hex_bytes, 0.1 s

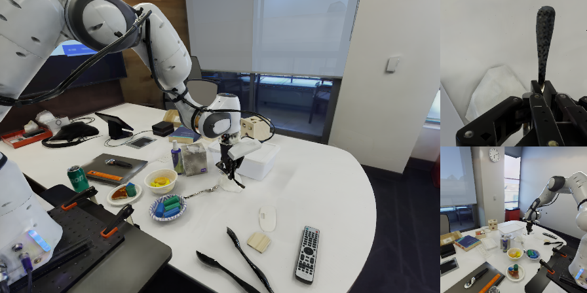R 24 526 738, 2 100 1, -82 3 -58, 10. Camera 642, -2 46 89, 100 4 0

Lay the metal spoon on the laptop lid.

6EE87C7448088087E6FFF
